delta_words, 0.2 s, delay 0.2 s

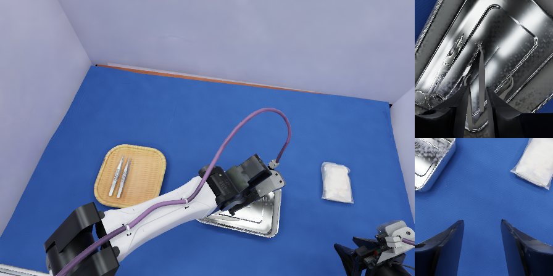R 326 607 38, -26 54 80, 95 0 31, 44. L 84 694 159, 38 91 18, 39 1 -92, 21. Camera 749, 0 89 45, 100 0 0

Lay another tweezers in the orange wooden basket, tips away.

R right 0 tipaway 0 close 1 L down 33 near 4 tipnear 1 open 1
